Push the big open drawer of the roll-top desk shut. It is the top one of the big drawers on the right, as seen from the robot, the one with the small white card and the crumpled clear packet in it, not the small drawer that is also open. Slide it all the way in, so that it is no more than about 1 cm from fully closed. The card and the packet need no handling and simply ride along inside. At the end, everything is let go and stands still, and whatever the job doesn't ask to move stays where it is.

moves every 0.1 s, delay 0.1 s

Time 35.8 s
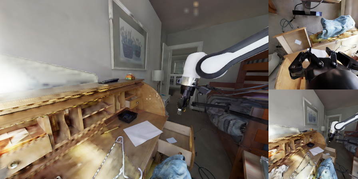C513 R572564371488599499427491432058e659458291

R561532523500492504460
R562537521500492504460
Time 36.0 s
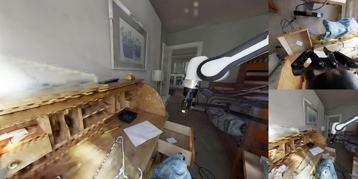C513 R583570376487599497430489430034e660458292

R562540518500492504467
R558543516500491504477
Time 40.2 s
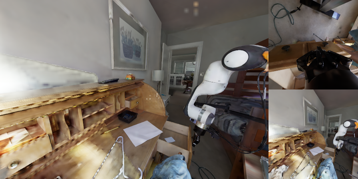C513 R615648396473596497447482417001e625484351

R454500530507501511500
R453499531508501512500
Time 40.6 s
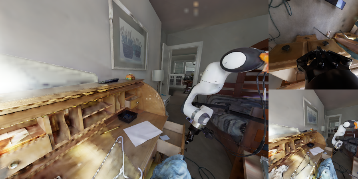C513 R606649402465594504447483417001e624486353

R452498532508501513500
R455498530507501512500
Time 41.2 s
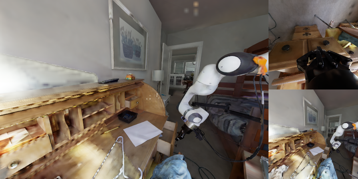C513 R590649412454587515446485417001e622491356

R450496534509501514500
R453496532508500513500
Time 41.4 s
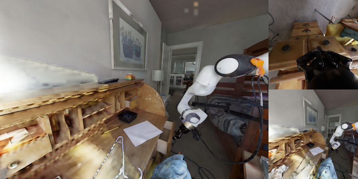C513 R585649415449584518446485417001e622493357

R454495532507500511500
R457495530506499508500
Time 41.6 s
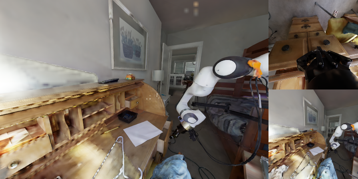C513 R578649419445580522446485417001e621495358

R460495527505499507500
R464495524504499505500
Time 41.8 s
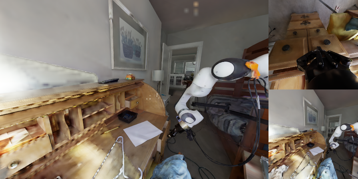C513 R575649421443579523446485417001e620497359

R468496520503499504500
R472496518502499503500
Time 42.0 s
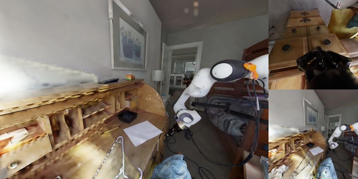C513 R571649424442578524447486417001e619499359

R476496516501500503500
R480496513
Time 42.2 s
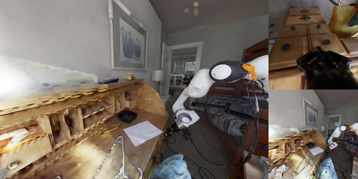C513 R569649425441577525447486416001e618499360

R482496512
R482496511
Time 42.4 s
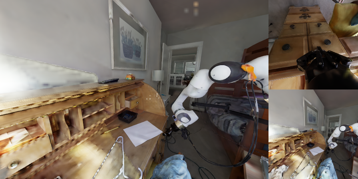C513 R567649427441576525447486416001e618500360

R481496511
R481496511
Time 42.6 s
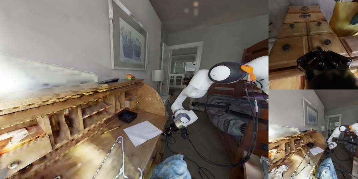C513 R566649428440576525447486416001e617501360

R484496509
R486496508
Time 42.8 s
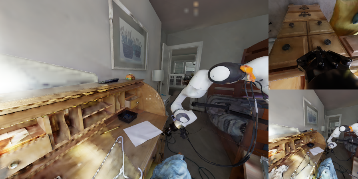C513 R565649428440576525447486416001e617501360

R486495507
R486495507
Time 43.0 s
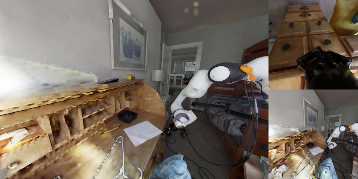C513 R565649428440576525447486416001e617501360

R486495507
R486495507
R486495507
R486495507
R499494499
R512493491
R512493491
R523488484500499501540
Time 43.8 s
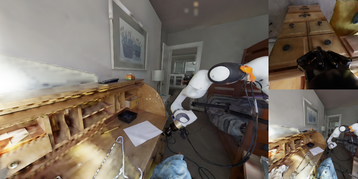C513 R567650427441577525446486417001e617501360

R530481479500499502540
R533476475501498502540
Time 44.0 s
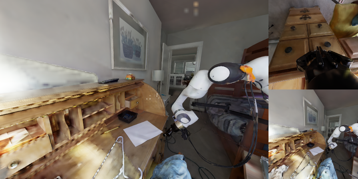C513 R569651426442577525446486417008e618501360

R539464471501498503540
R543455467501498503540
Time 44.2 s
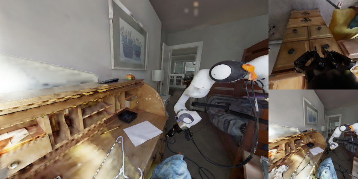C513 R576649423442578525446486417031e620497359

R537452469501499503540
R530451471501498504540
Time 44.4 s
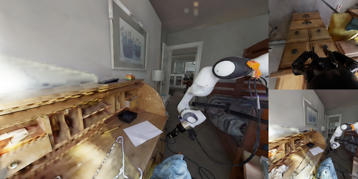C513 R581647421443578525445487417044e622493357

R517461477501498504536
R507471482500497504527
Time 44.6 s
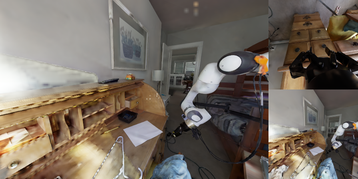C513 R587640418443577527444487418067e625487354

R501481486500496503518
R499487489500496503509
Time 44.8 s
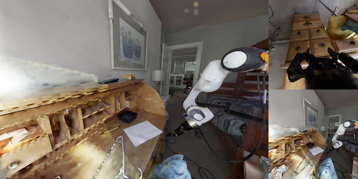C513 R587638416442577527444487418085e626485353

R499489491500496503500
R499490492500496503500
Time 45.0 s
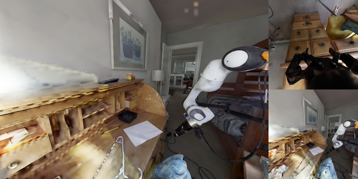C513 R587638416442577526445487417085e627485352

R500490494500497502500
R500491496
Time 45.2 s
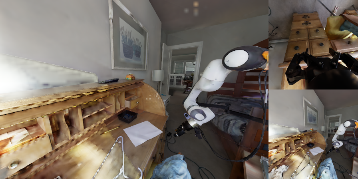C513 R587637415440576525447486417085e627484352

R500494497
R499497498
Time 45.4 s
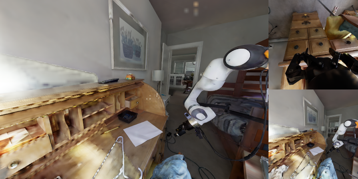C513 R587636414440576525448486416085e628483351

hold
R499502500
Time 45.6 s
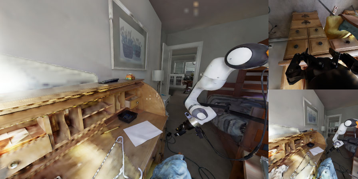C513 R587635414439575525448486416085e628482350

R499503501
R499503501
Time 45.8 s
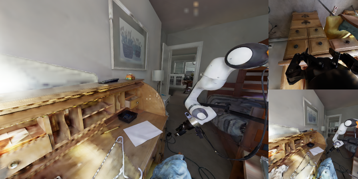C513 R587635414439575525448486416085e628482350

R499503501
R500503502
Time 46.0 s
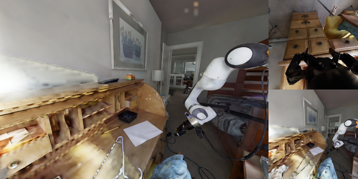C513 R587635414439576525448486416085e628482350

R500502502
R500502502
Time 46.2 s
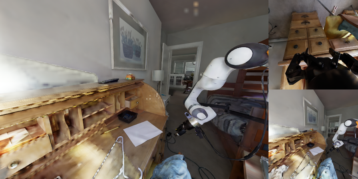C513 R587635414439576525448485416085e627482350

R500502502
R500502502
R500502502
R500502502
R500502502
R500503502
R500503501
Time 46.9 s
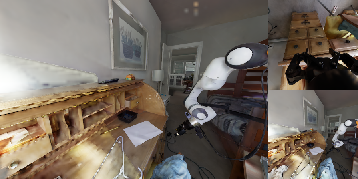C513 R587635414439576525448485416085e627482350

R500502501
hold
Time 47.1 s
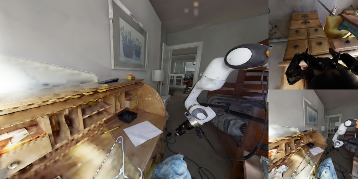C513 R587635414439576525448485416085e627483351

hold
hold
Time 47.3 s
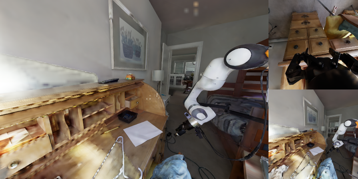C513 R587636414439576525448485416085e627483351

hold
hold
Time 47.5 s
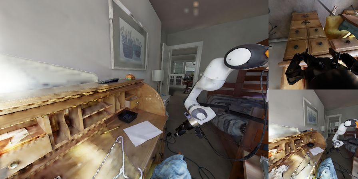C513 R587636414439576525448485416085e627483351

hold
hold
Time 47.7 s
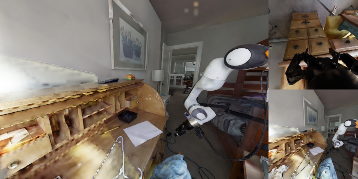C513 R587636414439576525448485416085e627483351

hold
hold
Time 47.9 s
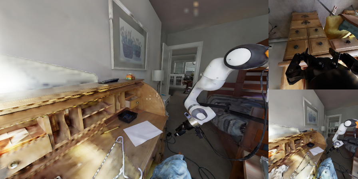C513 R587636414439576525448485416085e627483351

hold
hold
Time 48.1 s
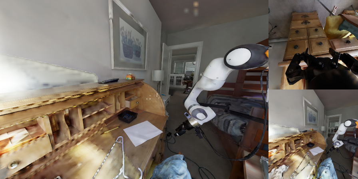C513 R587636414439576525448485416085e627483351

hold
hold
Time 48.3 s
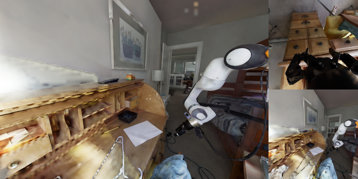C513 R587636414439576525448485416085e627483351

done
